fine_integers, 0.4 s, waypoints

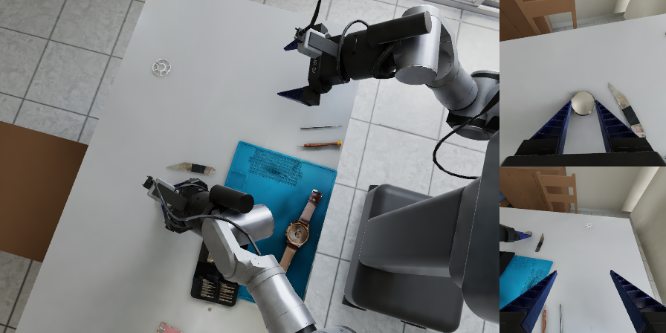R 435 -228 155, 80 10 -59, 14 -99 3, 103. L 615 90 20, 69 -15 -71, -21 -98 0, 49. Camera 395 175 972, 6 -21 -98, -96 -28 0
43517,-22761,15504,-27595,-2183,-13948,10340,61484,9010,1976,28186,-2946,11548,4856

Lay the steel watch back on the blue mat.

43517,-22761,15504,-27595,-2183,-13948,10340,61589,8931,2256,28092,-2964,11678,4166
